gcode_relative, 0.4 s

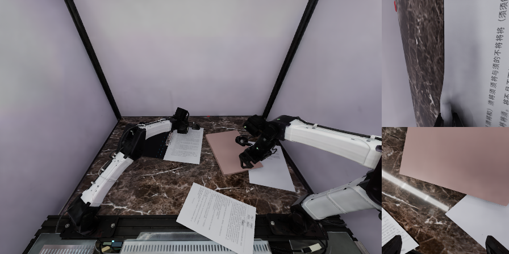R 220 -265 132, 13 8 -99, 52 -86 -1, 85. L 590 37 30, 69 -28 -67, -68 10 -73, 8. Camera -165 3 675, 76 0 -65, 0 -100 -1

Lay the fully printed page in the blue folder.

T1 G91 G1 X0.0 Y0.0 Z0.0 A0.0 B0.0 C0.0 S84.9
T2 G91 G1 X-0.3 Y0.2 Z0.1 A-0.1 B-0.1 C0.1 S0.0
